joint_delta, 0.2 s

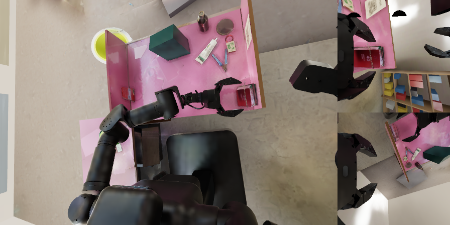R joints -93 -113 75 -137 -18 47 58, 413 -497 331, 60 -7 -80, 72 -39 58, 100. L joints 118 171 88 -82 47 9 -15, 342 -322 112, -1 -93 -37, -99 5 -11, 108. Camera 273 -237 853, 5 34 -94, -11 -93 -35

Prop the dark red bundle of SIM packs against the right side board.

R500500500500500500500499 L491473504464508509504501
